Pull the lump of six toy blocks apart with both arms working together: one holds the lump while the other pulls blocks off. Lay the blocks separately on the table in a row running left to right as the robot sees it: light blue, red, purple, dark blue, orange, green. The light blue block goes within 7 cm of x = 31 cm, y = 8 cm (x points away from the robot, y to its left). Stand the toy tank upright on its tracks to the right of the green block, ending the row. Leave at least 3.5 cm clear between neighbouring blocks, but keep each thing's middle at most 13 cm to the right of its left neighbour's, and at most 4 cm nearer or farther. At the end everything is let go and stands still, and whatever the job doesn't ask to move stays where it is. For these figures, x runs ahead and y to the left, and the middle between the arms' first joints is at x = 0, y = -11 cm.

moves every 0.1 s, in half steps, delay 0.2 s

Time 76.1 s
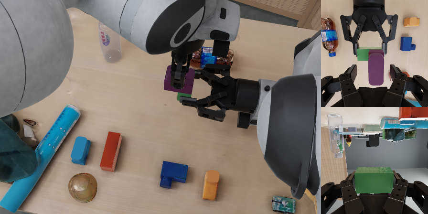C564 R514681352402498518482499402060e554580284 L512666351500600500482500402062e442558264

L504518487
L504510489
L504506489
L502506489
L502506489
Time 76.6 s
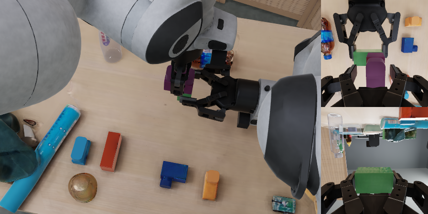C564 R514680352402498518482499402060e554580284 L512670350501600500481500402062e443558267

L502506489
L502506491
L501502494
hold
hold
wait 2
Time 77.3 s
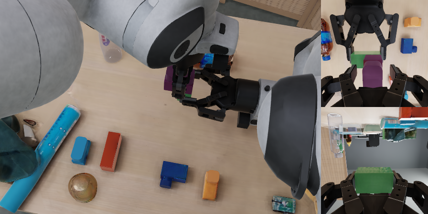C564 R514680352402498518482499402060e554579284 L513671349500600500481500402062e443558267

hold
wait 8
L498502500500500500460
L498500500500500500460
L498500500500500500460
L498500500500500500460
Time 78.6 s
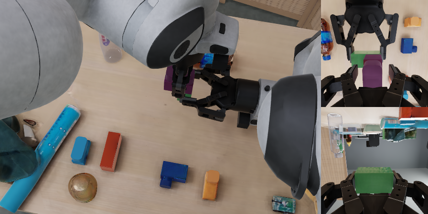C564 R514680352402498518482499402060e554579284 L513670349500600500481500402048e443558266

L500500500500500500462
L500500500500500500470
L500500500500500500470
L500500500500500500470
hold
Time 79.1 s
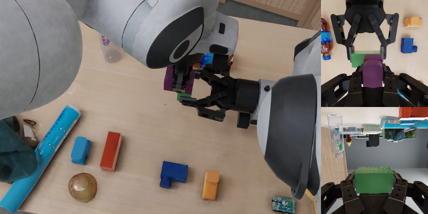C564 R514680352402498518482499402060e554579284 L513670349500600501481501402029e443558266

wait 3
L500492500
L500484500
L500472500
L500462500
R500504498 L500446498
R500506498 L500430498
R500508498 L502440498
R500506500 L503458495
R500506502 L505480493494500499490
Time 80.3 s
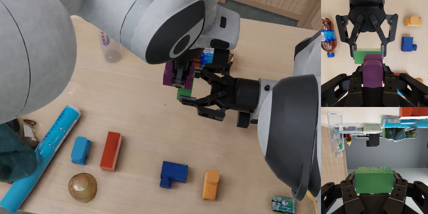C564 R514680352402498518482499402060e554579284 L512664350500600503481503402029e442557263

R500504502 L507492493491500498490
R500504502 L507498493491500498490
R500504502 L507498495491502498490
R500504502 L507496497494502499490
L506496501
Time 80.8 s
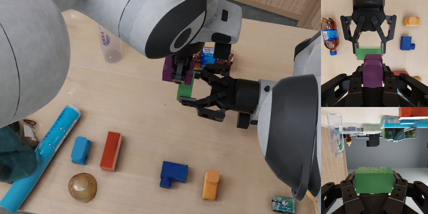C564 R514680352402498518482499402060e554579284 L512661349499600503482503402029e442557261

L507498503
L507502503
L505504503
L502506502
L502504502
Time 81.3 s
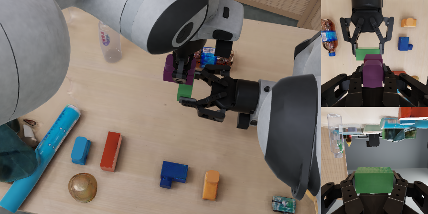C564 R514680352402498518482498402060e554579284 L512660349500600501481501402029e442557261

hold
hold
hold
hold
hold
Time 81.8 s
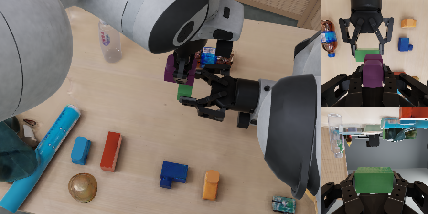C564 R514681352402498518482499402060e554579283 L513661349500600500481500402029e442557262

hold
R516504477496500480490 L483502475500522500490
R534506453493500461490 L468506449500544500490
R556506418488498437490 L448514418500568500490
R569490391485500421490 L431518393502584500490
R576478374483502412490 L424532390506592499490
R574470364485504409490 L421544395507596497490
R569470357485504411490 L424568411509598496490
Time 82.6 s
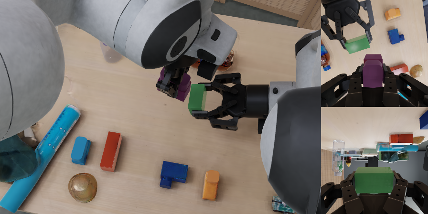C564 R525689343409538515484499401060e553569269 L507664338499600496443497418030e440556255

R566476353485504411490 L426588422507600495490
R565482351488504413490 L432602433507600495490
R568488355490502412490 L436612439505600495490
R566498363489502410490 L443614446505600495490
R569506371491504410490 L448616449505600495490
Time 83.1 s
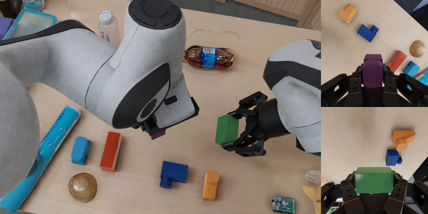C564 R539688324443582507484497401060e557556237 L497677326499600497407498462030e437555246

R566538386493506420490 L458628459505578495490
R564568398495506432490 L465640468506558497490
R549606424498504456490 L476634480504534499490
R536634444499504476490 L488626488502520500490
R524632465498502490490 L497602496502510498490
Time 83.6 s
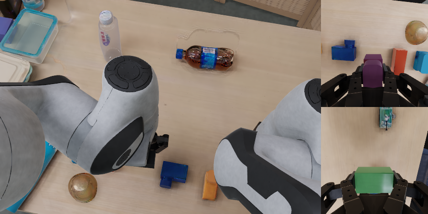C564 R549693305491600501483499401060e554555219 L488698318500600499401500512030e439555252

R516626479495502495490 L502582502
R510602488493502497490 L503560506
R507584493 L503546507
R504562497 L506532509
R504548499 L507526507
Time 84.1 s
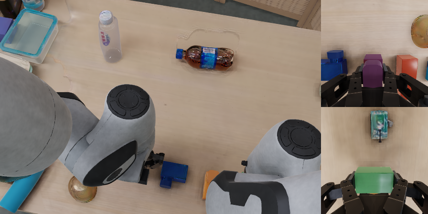C564 R553714300498600501482500402060e552556240 L487715316499600498402500520030e445559269

R502536500 L507516505
R502528498 L509512502
R501518496 L508506500
R501512496 L508504500
R501508496 L508504499
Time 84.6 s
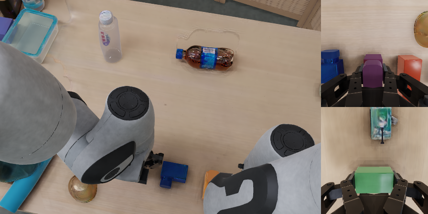C564 R553720300498600500482499402060e553558251 L486717317499600498402500519030e446561273

R501506496 L508504499
R501506494 L506504497
R503504493 L503504495
R503504493 L499502496
R501502496 L497500496
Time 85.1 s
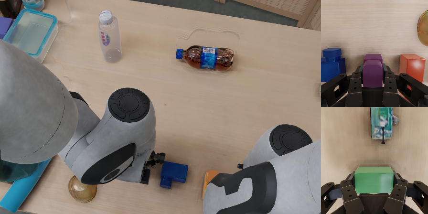C564 R553720301498600500482499402060e553559252 L488718318501600499402501519030e446561274

R501500496 L496500499
hold
hold
hold
hold
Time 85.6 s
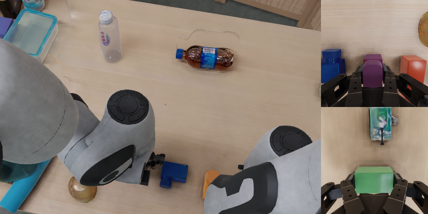C564 R553721300498600499481499402060e553559253 L487718317501600500402501518030e446561274

hold
R500496500502500500520 L500496500500500500522
R500496500502500500520 L500496500500500500522
R500496500502500500520 L500496500500500500522
R500496500500500500513 L500496500500500500515
R500466500500500500505 L500470500500500500505
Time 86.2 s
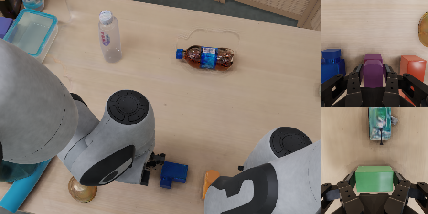C564 R553721300498600500481499402071e553559252 L487718317501600500402501518042e446561274

R500438500 L500444500
R502390498 L496400501
R506352497 L486366499
R516326497 L462344505
R526312495 L443334509
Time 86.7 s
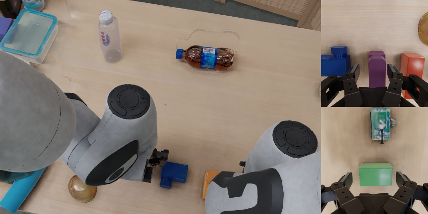C564 R553714301498600499481499402080e552557242 L489712318502600499402502517052e444559267

R540312495 L419342513
R550316497 L403352514
R555322498 L394364518
R555328500 L392370518
R543358500498494502500 L395376518
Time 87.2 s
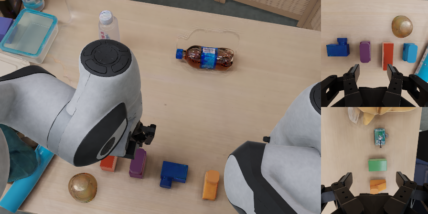C564 R560680302499600500479500402080e549558203 L478683323500600501402500517052e431555237

R533388500499494504500 L400378519
R518432499497494505500 L418396518
R507466497495492505500 L434414515
R501486494495492505500 L458448506496504503500
R497494494493492503500 L475472499494504503500
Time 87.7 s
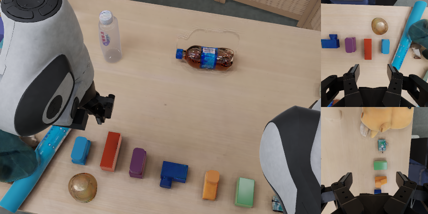C564 R567661303500600503478503402080e547563189 L462663328502600502401502517052e424558221

R497494494494494503500 L487488494494504503500
R497494496495494505500 L491494496494504503500
R498494498497494505500e513496506 L491494496494504503500
R498496500497496505500 L491494496494504503500
R496498503 L491494498496504503500
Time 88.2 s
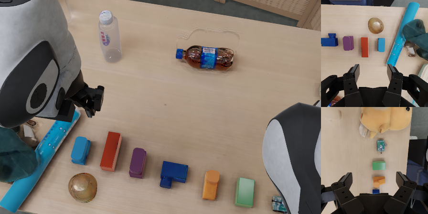C564 R567660302500600501480501402080e547563189 L460660328502600502401501517052e423559219

R493500503 L494494501
R493502503 L496496503
R494502503
hold
hold
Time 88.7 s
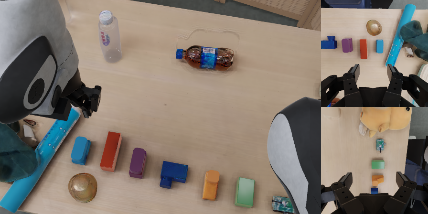C564 R566660303498600500482499402080e548562190 L459659328501600500402501518052e424559218

hold
hold
hold
hold
hold
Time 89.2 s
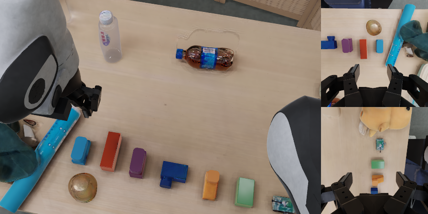C564 R566660303497600500482499402080e548562190 L459659328501600500402500519052e424559218

hold
hold
hold
hold
hold
hold
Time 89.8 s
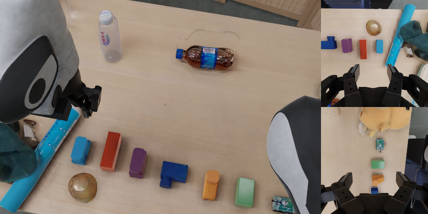C564 R566660303497600500481499402080e548562190 L459659328500600500402500519052e424559219

hold
hold
hold
hold
hold
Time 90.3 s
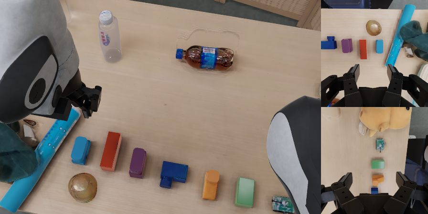C564 R566660303497600500481499402080e549562190 L459659328500600500402500519052e424559219

done
